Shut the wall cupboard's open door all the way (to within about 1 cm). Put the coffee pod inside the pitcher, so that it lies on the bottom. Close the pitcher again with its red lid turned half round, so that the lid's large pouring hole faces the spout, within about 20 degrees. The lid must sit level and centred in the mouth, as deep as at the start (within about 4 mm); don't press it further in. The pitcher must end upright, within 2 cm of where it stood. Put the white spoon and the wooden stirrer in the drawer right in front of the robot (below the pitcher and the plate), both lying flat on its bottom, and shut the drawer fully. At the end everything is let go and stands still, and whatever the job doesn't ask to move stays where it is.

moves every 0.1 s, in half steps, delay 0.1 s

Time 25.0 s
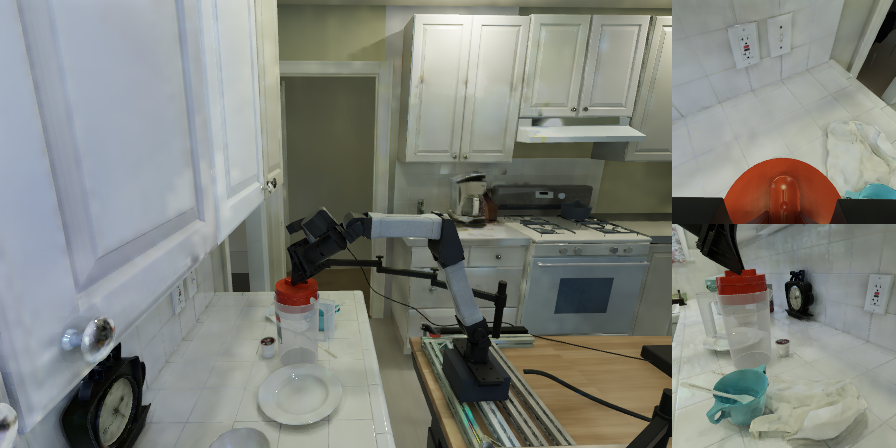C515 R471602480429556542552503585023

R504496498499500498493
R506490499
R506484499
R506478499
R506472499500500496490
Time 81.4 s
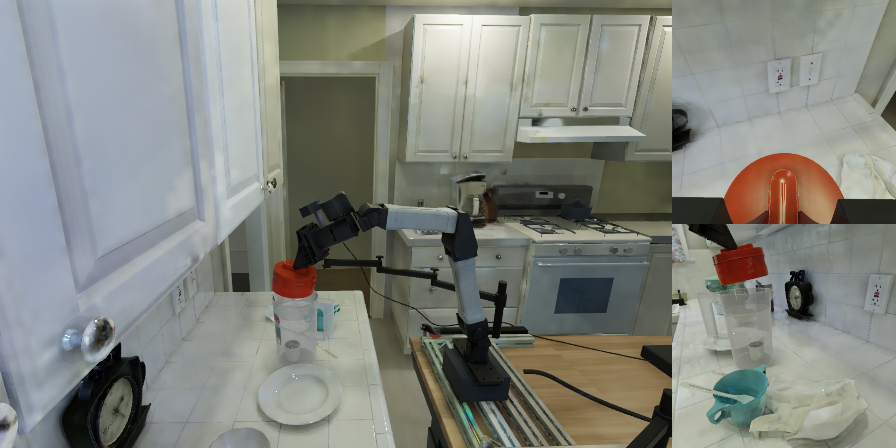C515 R472589478416546528534505594023

R500566504496500475490
R504560503497500477490
R505558502496500479490
R505558502496502479490
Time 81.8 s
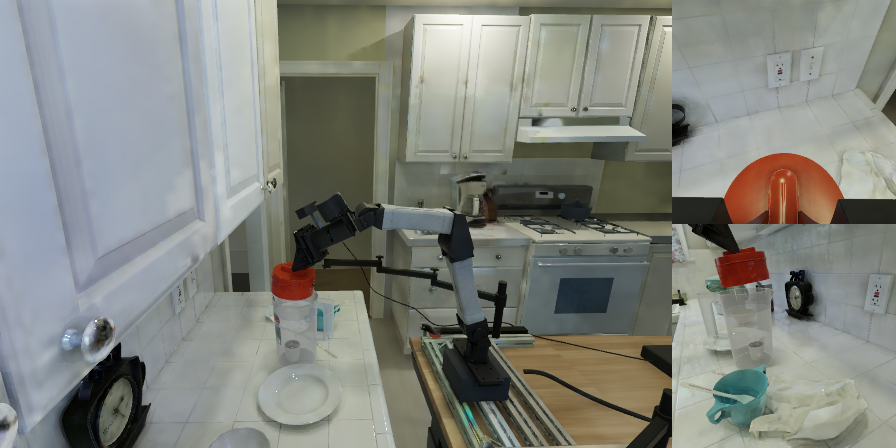C515 R471590478417548527533504594023

R505558502496502479490
R505558502496502479490
R507552501497500481490
R507538501500500487490
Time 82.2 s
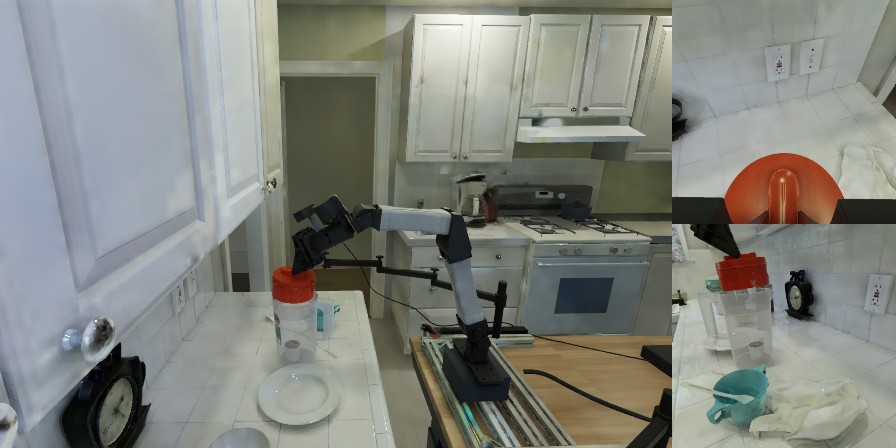C515 R471594478419552527534504594023

R506518499499500494490
R502504499
hold
hold
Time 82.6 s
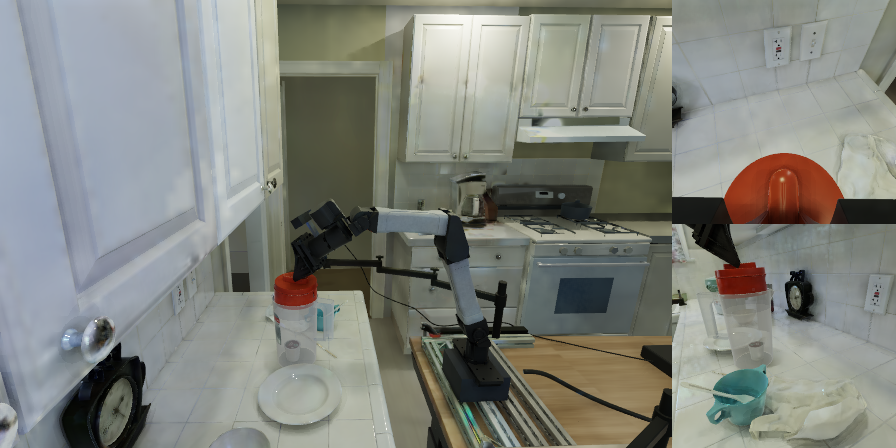C515 R472598478422556526534503594023

R498506501
R496510500
R496516502
R495522503
R495524503500500500490
R492510502
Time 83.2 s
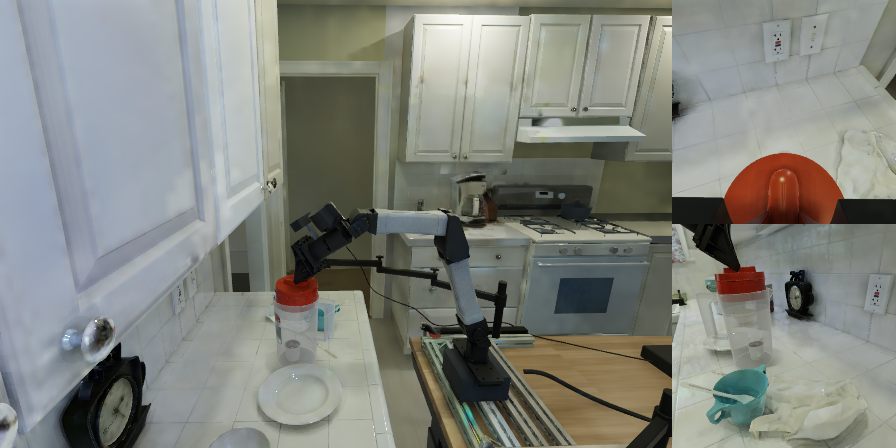C515 R472600478423558526534502594023

R492502502
R492500502
R492500502
R492500502
R492500502
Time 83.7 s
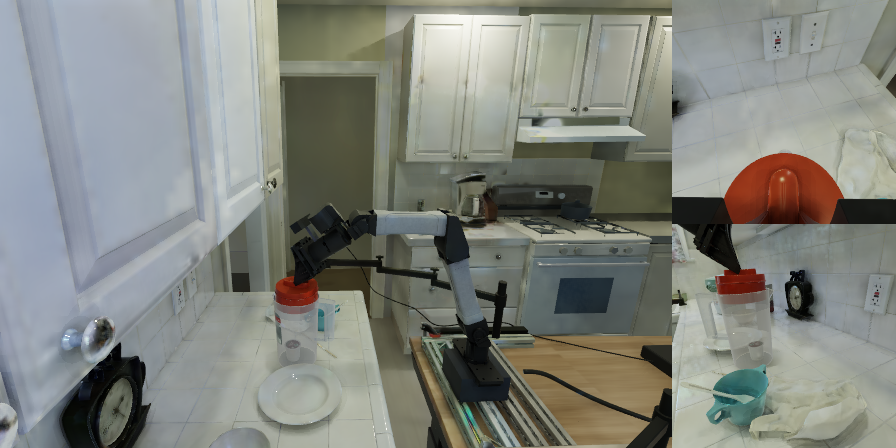C515 R472601478423558526534503594023

R494500501
hold
hold
hold
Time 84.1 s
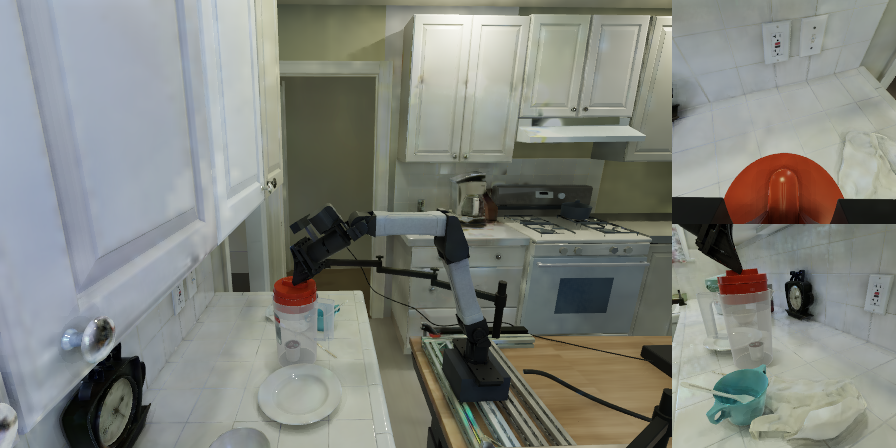C515 R471601479422556527534503594023

hold
hold
hold
hold
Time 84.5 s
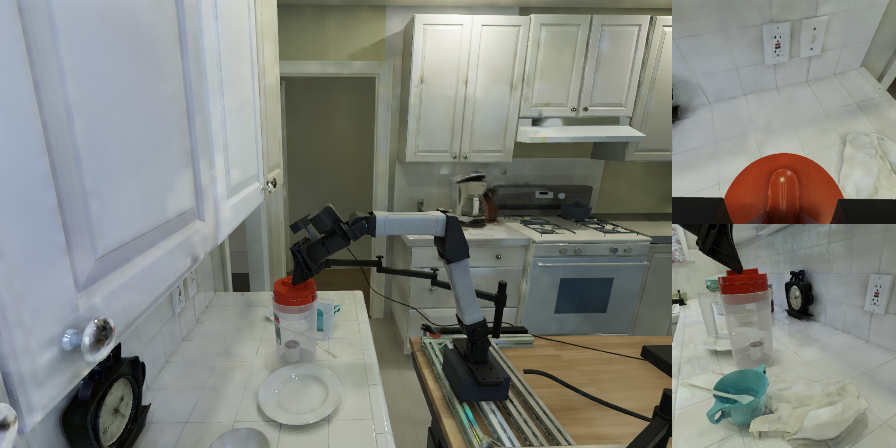C515 R471601479422556527534503594023

hold
R504500498501500497537
R504500498501500497537
R504500498501500497528
R503500501501500497507
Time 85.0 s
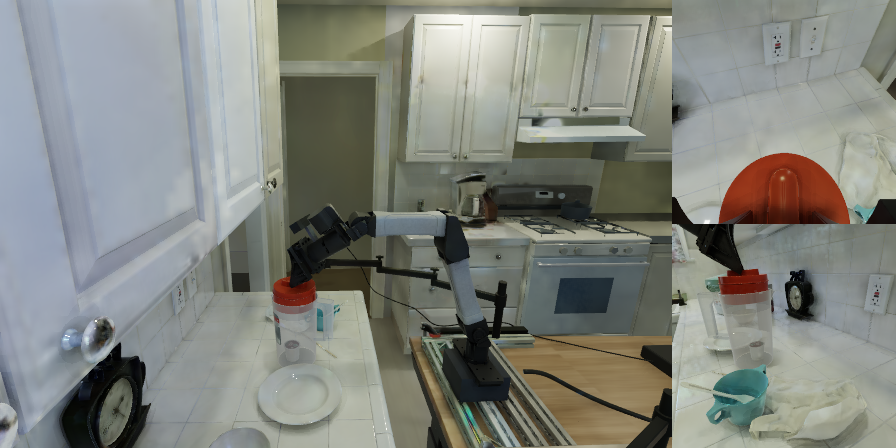C515 R471601479422556527534503594056

hold
hold
hold
hold
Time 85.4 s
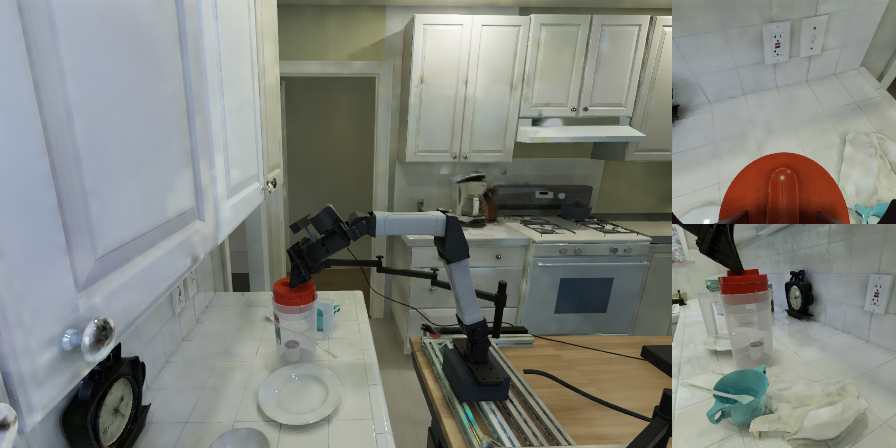C515 R471601479422556527534503594059

R504478503501500502500
R505458502503500505500
R513446498504502507500
R521438496505502509500
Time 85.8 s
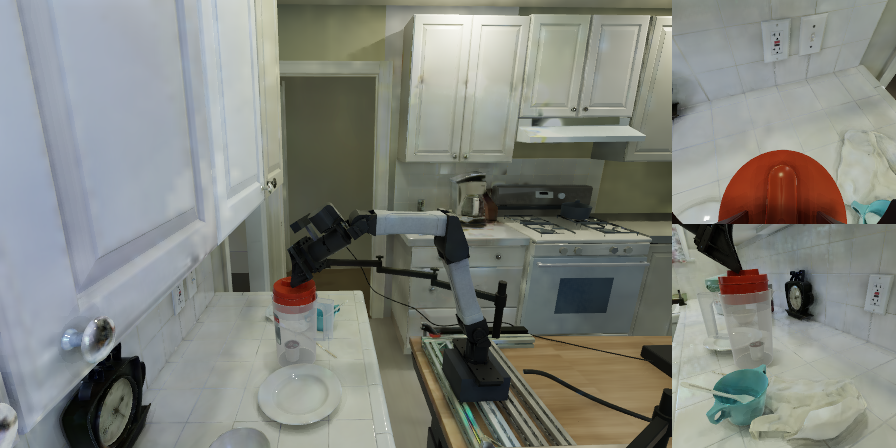C515 R472600479422557527534503594059

R547440491505502506500
R570432482505500506500
R566432484505500509500
R577448483505498504500
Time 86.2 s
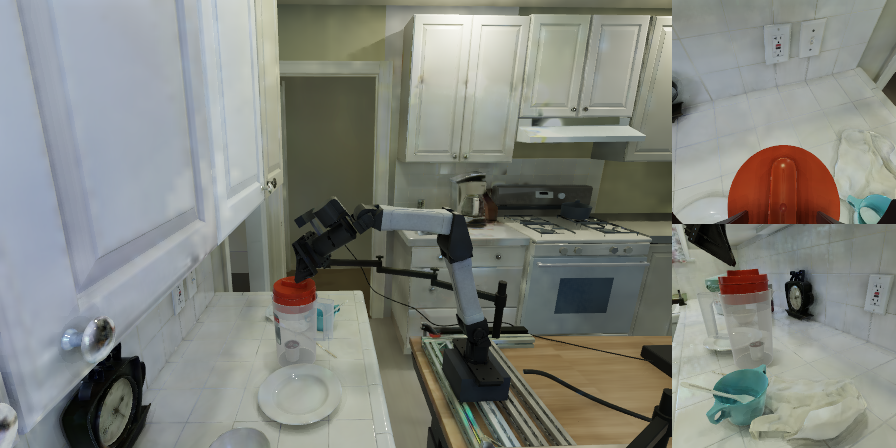C515 R476595477422556527533502594059

R584478484508498498500
R589504481509496491500
R594512477510494488500
R594506477509494491500
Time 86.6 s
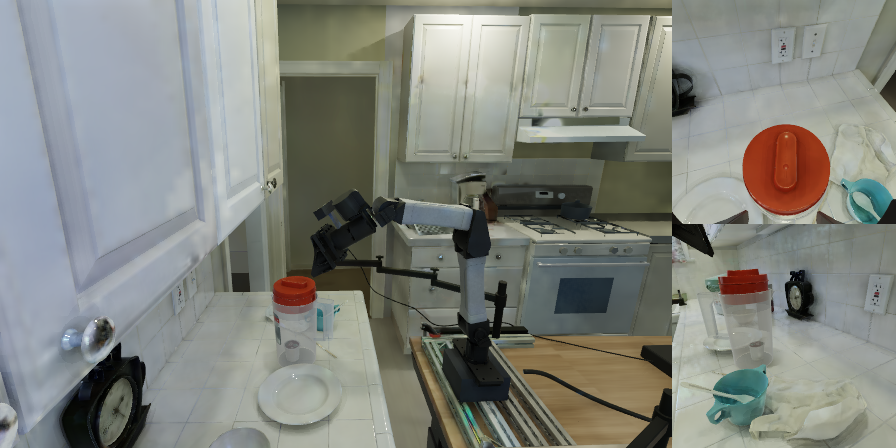C515 R488591472421556525530501595059

R597500479510496493500
R577494488509498495500
R575502488507498496500
R579514487507498496500
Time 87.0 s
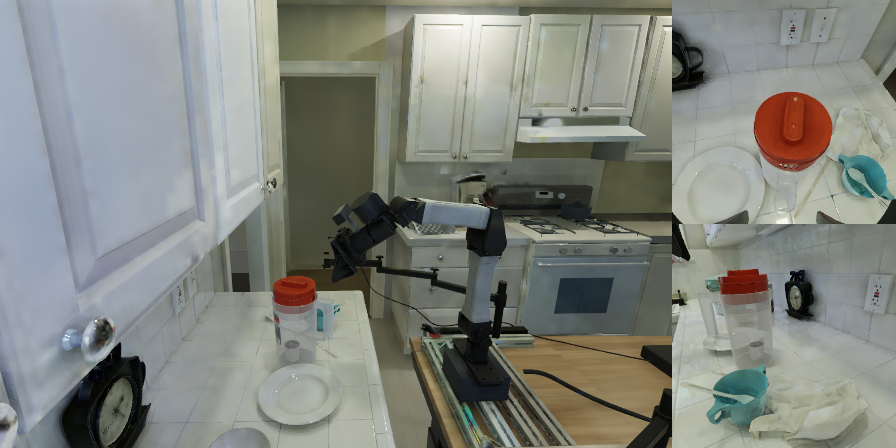C515 R500591467422559523526497597059

R589528481508496494500
R587534480507494496493
R579540484504496500493
R571546488504498503500
